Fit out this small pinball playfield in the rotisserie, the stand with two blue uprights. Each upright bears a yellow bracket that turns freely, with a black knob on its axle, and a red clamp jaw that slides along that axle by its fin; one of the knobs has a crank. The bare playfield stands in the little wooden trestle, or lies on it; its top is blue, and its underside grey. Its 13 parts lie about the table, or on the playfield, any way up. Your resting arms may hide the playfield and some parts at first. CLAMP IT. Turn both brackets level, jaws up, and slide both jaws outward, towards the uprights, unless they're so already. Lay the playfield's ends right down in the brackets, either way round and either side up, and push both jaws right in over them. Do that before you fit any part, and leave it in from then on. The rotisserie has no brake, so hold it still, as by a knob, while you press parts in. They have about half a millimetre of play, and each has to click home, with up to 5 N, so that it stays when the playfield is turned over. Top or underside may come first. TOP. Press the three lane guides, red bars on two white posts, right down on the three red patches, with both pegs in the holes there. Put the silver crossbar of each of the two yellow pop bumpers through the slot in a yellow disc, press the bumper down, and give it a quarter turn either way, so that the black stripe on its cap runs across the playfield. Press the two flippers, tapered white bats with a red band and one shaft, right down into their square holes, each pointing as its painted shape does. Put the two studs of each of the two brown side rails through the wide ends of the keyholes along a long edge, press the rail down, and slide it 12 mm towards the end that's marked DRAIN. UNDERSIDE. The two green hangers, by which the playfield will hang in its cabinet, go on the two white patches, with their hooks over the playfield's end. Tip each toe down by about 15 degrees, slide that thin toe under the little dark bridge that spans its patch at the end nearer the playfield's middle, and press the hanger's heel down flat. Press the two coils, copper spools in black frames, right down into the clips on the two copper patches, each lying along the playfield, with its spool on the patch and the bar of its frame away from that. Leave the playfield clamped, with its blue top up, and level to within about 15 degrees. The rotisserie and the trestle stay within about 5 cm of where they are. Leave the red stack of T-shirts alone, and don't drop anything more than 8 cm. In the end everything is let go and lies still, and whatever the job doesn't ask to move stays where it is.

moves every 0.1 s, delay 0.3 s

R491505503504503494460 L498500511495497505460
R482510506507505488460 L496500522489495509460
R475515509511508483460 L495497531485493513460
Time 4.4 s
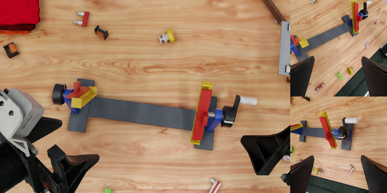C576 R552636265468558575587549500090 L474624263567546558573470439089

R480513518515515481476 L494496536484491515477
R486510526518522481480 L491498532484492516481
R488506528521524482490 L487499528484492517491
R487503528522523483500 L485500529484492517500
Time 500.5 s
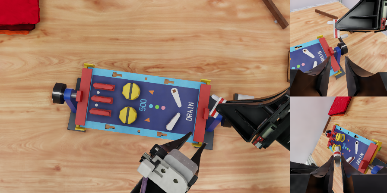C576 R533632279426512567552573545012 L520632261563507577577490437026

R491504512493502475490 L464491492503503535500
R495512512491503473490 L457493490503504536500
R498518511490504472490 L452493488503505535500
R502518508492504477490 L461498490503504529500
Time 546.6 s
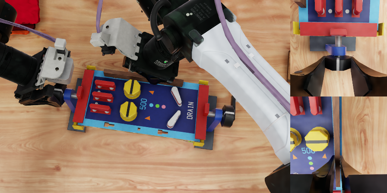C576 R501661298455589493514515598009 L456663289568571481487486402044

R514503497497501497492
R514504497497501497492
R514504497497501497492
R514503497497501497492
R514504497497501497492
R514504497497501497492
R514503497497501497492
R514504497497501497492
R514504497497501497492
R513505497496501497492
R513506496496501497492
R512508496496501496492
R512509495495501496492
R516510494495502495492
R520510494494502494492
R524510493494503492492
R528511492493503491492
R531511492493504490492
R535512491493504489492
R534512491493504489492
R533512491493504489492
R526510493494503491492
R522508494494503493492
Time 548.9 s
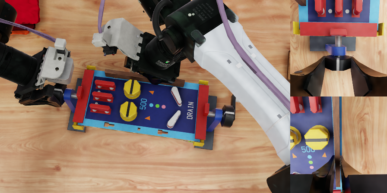C576 R502661298455589493514515598009 L456663289568571481487486402044

R519507495495502494492
R516506496496502496492
R513505497496501497492
R511504497497501498492
R508503498498501500492
R509503498
R509503498
R509503498497501499492
R509503498497501499492
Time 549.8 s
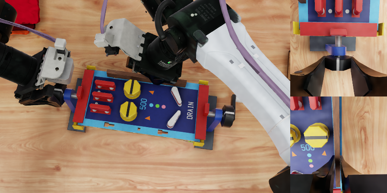C576 R503661298455589494514514598009 L456663289568571481487486402044

R509503498497501499492
R509503498497501499492
R509503498497501499492
R509503498497501499492
R509503498497501499492
R509503498497501499492
R509503498497501499492
R509503498497501499492
R509503498497501499492
R505502499498500500492
R502500499499500500492
R499499499500499501492
R496498500502499501492
R496498500502499501517
R498498501501500501517
R498498502501500501515
R494494501501499504500
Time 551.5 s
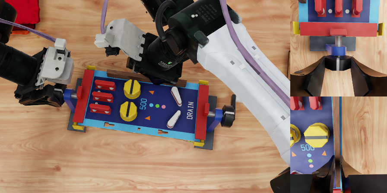C576 R503661298456590494515513598016 L456663289568571481487486402044

R493494500501499504500
R493494500501499504500
R494494500501499504500
R493488500501499504500
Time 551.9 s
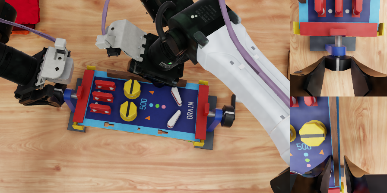C576 R504662298458591495515512598023 L456663289568571481487486402044

R493482500501499504500
R494475500501499504500
R493471501501499504500
R489469506504499507500
R485466510507499509500
R483463512508499510500
R483460512508499511500
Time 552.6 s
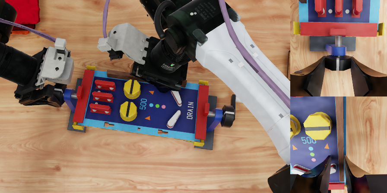C576 R507662295463592489517518597024 L456663289568571481487486402044

R481459512509499512500
R481459511509499513500
R480458512510499513500
R480460512509499513500
